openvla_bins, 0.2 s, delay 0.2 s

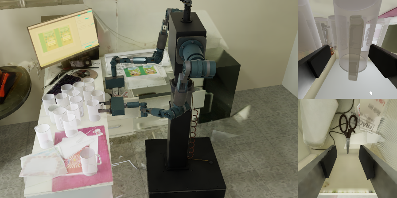R -272 -43 2440, 0 82 57, 97 -14 20, 40. L -316 54 1946, -99 7 -11, 13 56 -82, 70. Base. Camera 1222, 0 -83 -56

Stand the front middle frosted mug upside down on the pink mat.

129 128 125 128 128 128 129 130 128 127 128 128 128 223 128 128 128
